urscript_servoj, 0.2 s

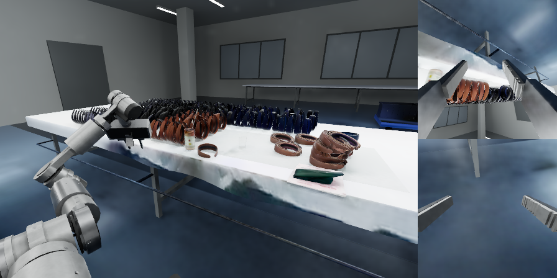R joints 112 -78 -86 -78 15 52 -9, 656 -397 -271, 75 -1 -66, 1 -100 3, 92. L joints -90 -7 56 -97 -51 101 136, 438 873 133, 34 55 -76, -82 57 4, 47. Torso joints 311. Base. Head 47 19. Camera 111 35 437, 64 70 -31, 73 -68 -2
servoj([1.9578, -1.3527, -1.5028, -1.3547, 0.2695, 0.9128, -0.1568]) # right
rq_move(0) # right
servoj([-1.5790, -0.1178, 0.9736, -1.6943, -0.8940, 1.7621, 2.3712]) # left
rq_move(124) # left
set_torso([0.311])
set_base([0.000, 0.000, 0.0000])
set_head([0.8149, 0.3327])

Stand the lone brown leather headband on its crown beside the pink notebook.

rq_move(127) # left
set_base([0.011, -0.001, -0.0192])
set_head([0.8127, 0.3329])
